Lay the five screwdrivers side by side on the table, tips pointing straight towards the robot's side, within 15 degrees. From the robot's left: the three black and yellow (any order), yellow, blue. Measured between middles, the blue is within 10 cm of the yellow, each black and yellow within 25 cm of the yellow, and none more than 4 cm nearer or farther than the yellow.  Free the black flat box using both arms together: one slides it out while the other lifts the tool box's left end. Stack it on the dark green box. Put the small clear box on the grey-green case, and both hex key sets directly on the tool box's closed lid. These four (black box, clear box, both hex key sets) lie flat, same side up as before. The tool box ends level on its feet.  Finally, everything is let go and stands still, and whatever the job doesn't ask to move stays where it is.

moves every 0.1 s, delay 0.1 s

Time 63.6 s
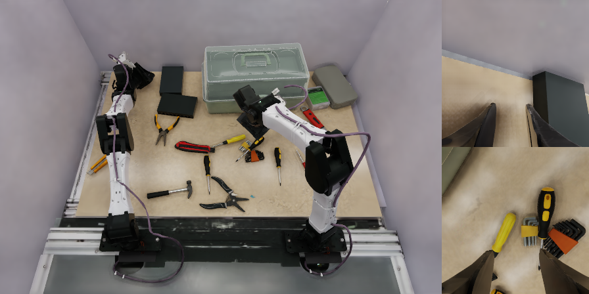C561 R535716386520588544569519430049 L423737477523532592581441501034

R521528492481502492500 L515485500501501500500
R520525496484503493500 L515481500
R516521497488503494500 L512482500
R512517499492503495500 L510483497
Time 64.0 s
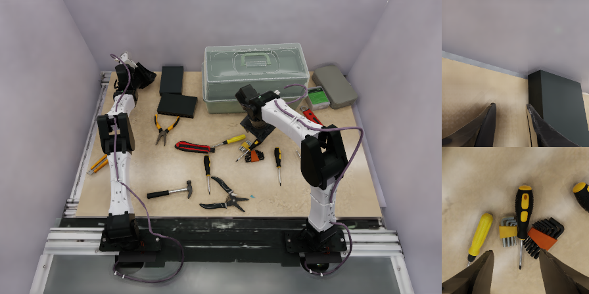C561 R539720384523592531570507429049 L425736478524532592581441499034

R509514501495503495500 L510485494
R508512504496503496500 L510489491
R507512505497503496500 L511490491
R507512505497503496500 L512491492
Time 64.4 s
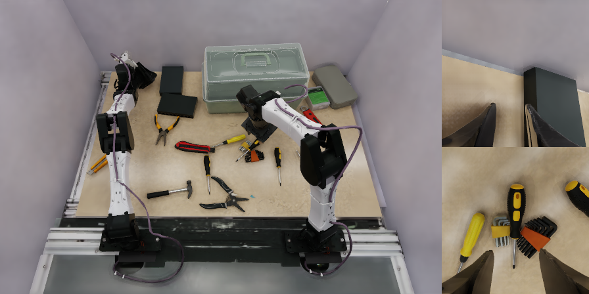C561 R540720383524593529570505429049 L426735476524533591581441500034

R507513504497503496500 L511491493
R507509502498503497500 L509491495
R505503502500502498500 L508489497
R503498502 L506488499
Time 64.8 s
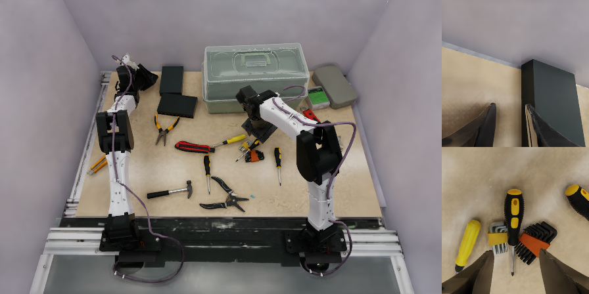C561 R541724383526593525569500428049 L427736474525533591581441499034

R501497503 L506489499
R501497502 L506490498
R501497502 L506490498
R500497501 L506490499
